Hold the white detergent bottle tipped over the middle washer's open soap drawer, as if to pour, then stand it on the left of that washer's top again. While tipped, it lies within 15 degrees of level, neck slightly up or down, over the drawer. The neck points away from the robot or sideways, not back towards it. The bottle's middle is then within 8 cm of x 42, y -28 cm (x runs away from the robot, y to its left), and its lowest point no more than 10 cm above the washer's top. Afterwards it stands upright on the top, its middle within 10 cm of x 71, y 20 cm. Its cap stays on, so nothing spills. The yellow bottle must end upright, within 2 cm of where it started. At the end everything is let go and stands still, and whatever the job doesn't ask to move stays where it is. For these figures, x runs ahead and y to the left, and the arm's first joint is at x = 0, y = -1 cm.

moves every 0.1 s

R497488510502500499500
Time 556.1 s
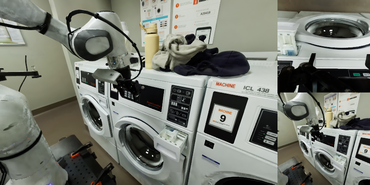C523 R484563374513597519421499562082e386464291

R495476520504499497500
R492458534508498494500
R489444545512498492500
R486435552515498491500
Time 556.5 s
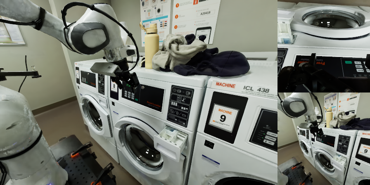C523 R482554382518595525420500560082e384466288

R485432554517498490500
R485431554518498489500
R485432554518498489500
R485433554518498490500
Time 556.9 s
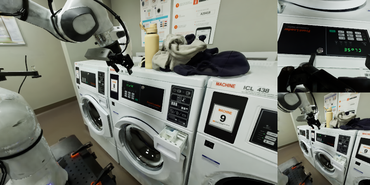C523 R478534398527587541418499557082e382468283

R485433554517497490500
R486433555517497490500
R487433555517497490500
R487433556517497490500
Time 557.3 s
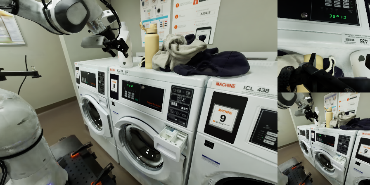C523 R473515413535575556416500554082e382469282

R487433556517497491500
R487434557517497491500
R488434559517497491500
R489434560516497492500
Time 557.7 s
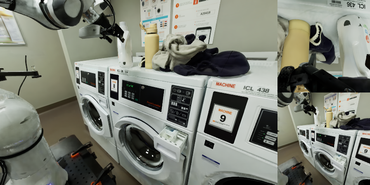C523 R469496427541561568414501551082e383467284

R489434560515497492500
R490435560513498494500
R490435560510498495500
R493440555506500497500
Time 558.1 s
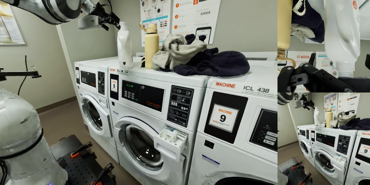C523 R463478442542549577412500547082e385464291

R497444550504501498500
R502454541
R503462534
R505475522
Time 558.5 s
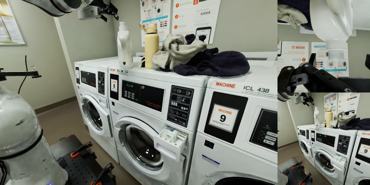C523 R461466453542546579412500547082e387462300

R506484514
R506491507
R506494504
R505495502
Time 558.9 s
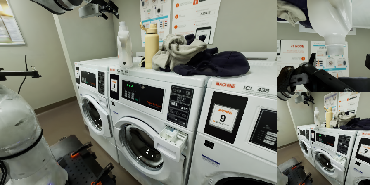C523 R461464456542546579412500547082e389461302

R504495502
R503496502
R502497502
R501499501
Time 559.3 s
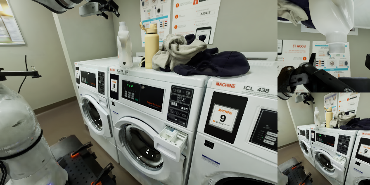C523 R462463456543546577413500548082e388461303

hold
hold
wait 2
R503508512
R507515524499499501500
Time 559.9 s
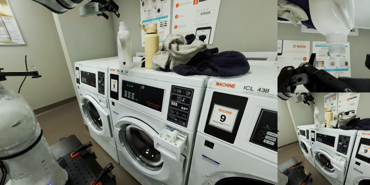C523 R462463456543547577413500549082e389461304

R509518531
R515519538
R520518542
R522517543503499499500
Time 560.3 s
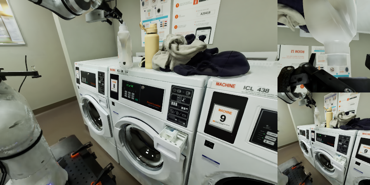C523 R466471466542550576413501549082e394459312

R523518544503499499500
R522517543503499499500
R519514540503499499500
R514509534503499499500
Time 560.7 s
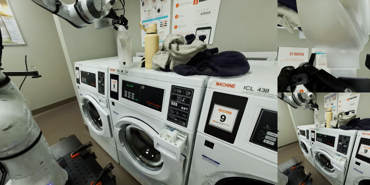C523 R473478476543550575413501549082e401459322

R508503524503499499500
R503498515504499499500
R499495509503498499500
R497495506503498499500
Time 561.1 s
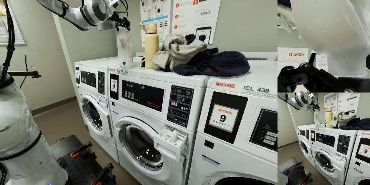C523 R475479480543549576413501549082e405459326

R496495504503498499500
R496496504503498499500
R496498503502499499493
R497500502501499500493
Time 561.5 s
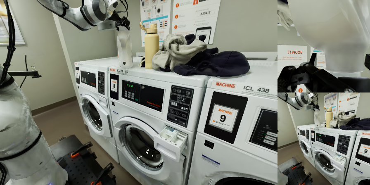C523 R474478481543547577413500549080e405459326

R498501501500499500460
R499501500500500500460
R499501499500500500460
R499501499500500500460
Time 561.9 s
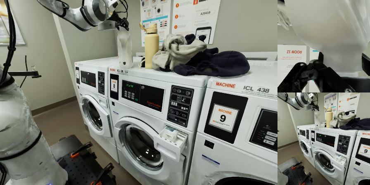C523 R474478482543547577412500548057e405459326

R500495498500500500460
R500488498500500500460
R498479497500500500460
R497469495
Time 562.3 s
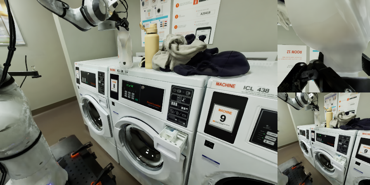C523 R474478481542547577412500548057e405459326

R497469495
R497470496
R497472496
R497474496
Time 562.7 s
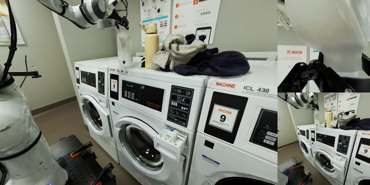C523 R474476481542548577412500548057e405459326

R497475496
R497475496
R498477496
R499484497
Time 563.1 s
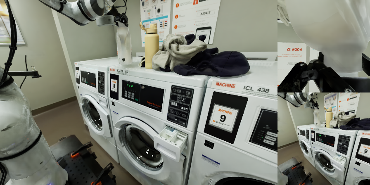C523 R473472481542547577412500548057e404459325

R500493498
hold
R501505502
R501505502
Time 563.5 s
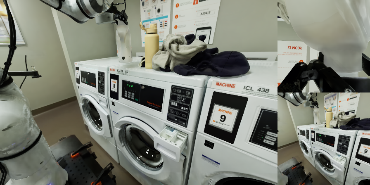C523 R473469480543547577412500548057e404459325

R501504502
R500504502
R500502502
hold
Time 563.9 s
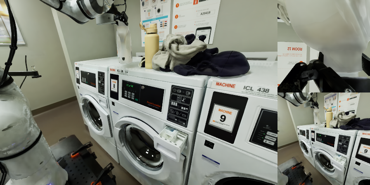C523 R473470480542548577412500548057e404459325

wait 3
R494496489500501498490
R488493478500502496490
R482492465497506491490
R477494454494509488490
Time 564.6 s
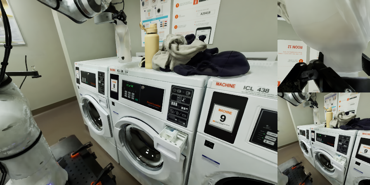C523 R471469478544547577412502548057e402459323

R477498446491513485490
R481504440488517483490
R488508436486519482490
R494511434485520481490
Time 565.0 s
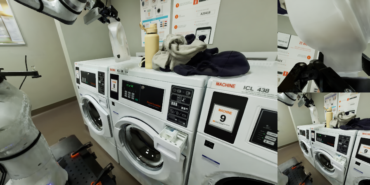C523 R462468465559546567420522556057e388460314

R501509446489517485490
R507509446488517485490
R511510444487517484490
R513509451489515486490
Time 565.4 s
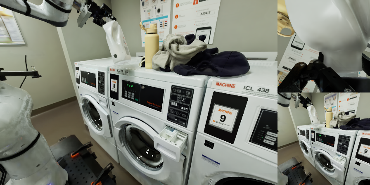C523 R460470453571545554430537561057e377463309

R515509448488516485490
R517510445487517484490
R518508448487516485490
R521509445486516485490
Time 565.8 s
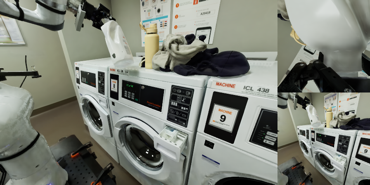C523 R462474444579543543439549563057e370466306

R523509443486516485490
R524509445486516485490
R527510443485516485490
R530510442483516485490
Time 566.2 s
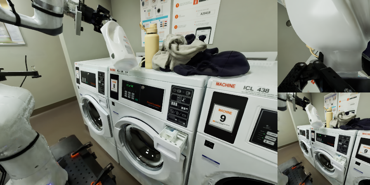C523 R466478433587539531451560563057e364470304

R531510442483516485490
R533510442482515485490
R535509443482515486490
R536509442481515486490
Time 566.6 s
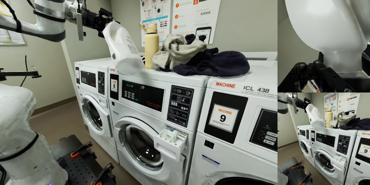C523 R474484420593534515464572559057e359473305

R529505452484513488490
R530504453483512489490
R531504452483512489490
R535505449481513488490
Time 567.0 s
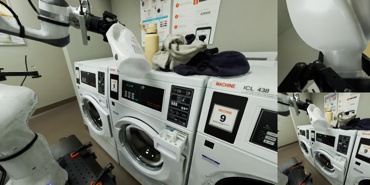C523 R481488412595531506471579554057e357474307

R530503455483512489490
R531503455483512490490
R533503455483512490490
R536504453482512490490
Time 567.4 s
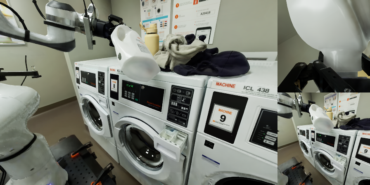C523 R490492402596526495479586547057e356474311

R531502458484511491490
R533503460484511491490
R535504462484510491490
R539506461483510491490
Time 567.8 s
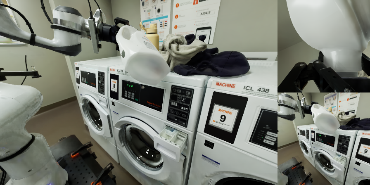C523 R499496393596521484486591538057e356474316

R534504467485509493490
R536505468485509493490
R537505468485509493490
R541506466484509493490
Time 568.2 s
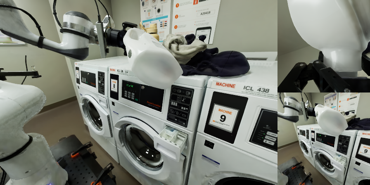C523 R508500386596517476491595530057e359473323

R535503471486508494490
R537503471486508495490
R539502472485508494490
R540499474485507494490
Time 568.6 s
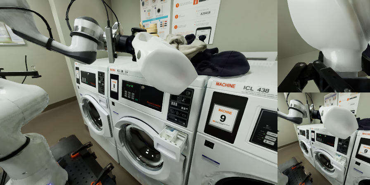C523 R516505380594514470493597523057e363471329

R542499474485508494490
R541498475486508495490
R537495478487508494490
R532493480487507494490
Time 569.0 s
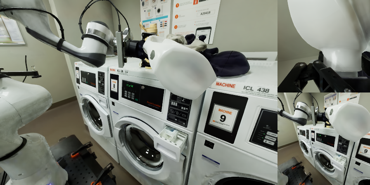C523 R527510374593511464494599515057e372468336

R527490483488506494490
R522488484489506494490
R518486485490505494490
R515485487490505494490
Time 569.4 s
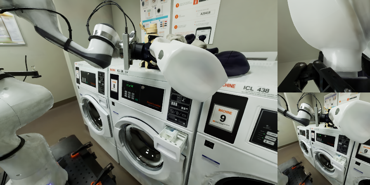C523 R533512372592509462495599511057e379466338

R513485487490505494490
R513485487491505494490
R513485487491504494490
R514485486491504494490
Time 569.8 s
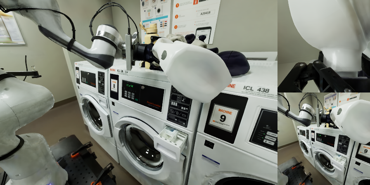C523 R535513371591509460495599510057e382465339

R511484487491504494490
R509483488491504494490
R506482490492503494490
R505482490492503493490
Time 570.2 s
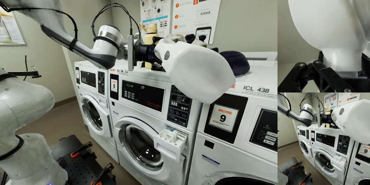C523 R537514371591509460494599509057e384465339

R504481490492503493490
R504482490492503493490
R503484491493503495490
R502489494495502497490
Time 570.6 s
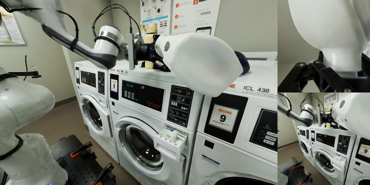C523 R538510369590502457499600504057e384465340

R500494496497501498490
R499497498
hold
hold
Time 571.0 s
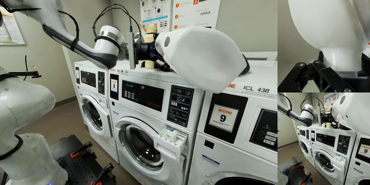C523 R538509368590500457501600502057e384465340

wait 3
R499501499
R499502499
R499502499
R499502499
R499502499
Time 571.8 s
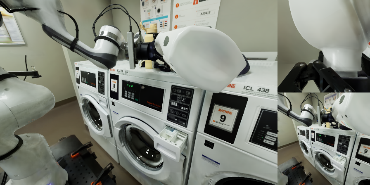C523 R538509368590500457501600502057e383465340

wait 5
R488498507503499501490
R476496513505497502490
R464492521508495502490
R457487524509494502490
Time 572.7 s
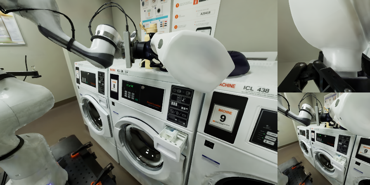C523 R534509371591502459499600504057e380466340

R459486521509495501490
R460486519509495501490
R461487519509495502490
R460488520510494503490
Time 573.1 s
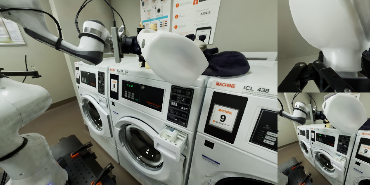C523 R521503380593506465499599513057e368470334

R469492515508495503490
R469492517509494503490
R469492519509494503490
R466491523510493504490
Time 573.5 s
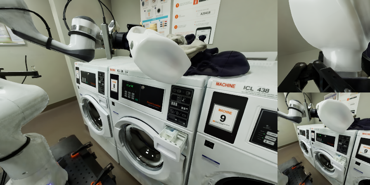C523 R511499386595509470498598521057e361472329

R472493519509494504490
R471492521509494504490
R471492522509494505490
R468491525510493505490
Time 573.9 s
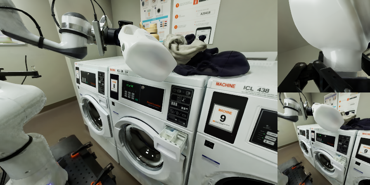C523 R501496392597512477495596529057e356474323

R474492521509494505490
R474489524509494505490
R474487527510493506490
R472486531511493506490
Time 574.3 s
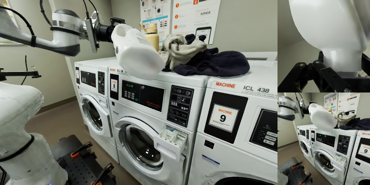C523 R492492399597516485490592537057e354476317

R477488527509494506490
R477487529509494506490
R477487530510493507490
R475485533511493508490
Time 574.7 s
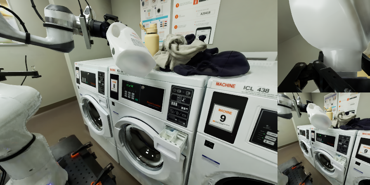C523 R484488407598520494485588544057e353476313

R480488528509494507490
R480487531510493508490
R481487534511493509490
R480486539512492510490
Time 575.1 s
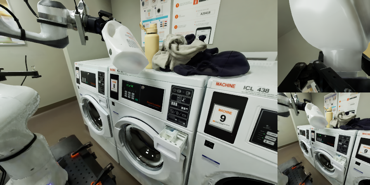C523 R476484415597523502479583551057e353476310

R485489535510492509490
R487489539511491511490
R488489543512490512490
R487488549514489513490
